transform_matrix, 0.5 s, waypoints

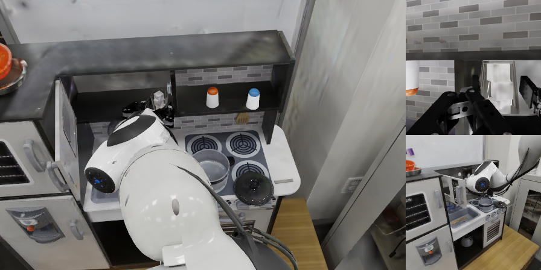R 839 -9 237, 88 -40 -26, 42 91 1, 53. Camera 142 0 858, 66 -13 -74, -18 -98 0
matrix: -0.231 0.417 0.879 0.839 0.120 0.909 -0.399 -0.009 -0.965 0.013 -0.260 0.237; gripper: 0.053

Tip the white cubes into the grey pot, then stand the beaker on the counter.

matrix: -0.237 0.415 0.878 0.841 0.112 0.910 -0.399 -0.009 -0.965 0.003 -0.262 0.235
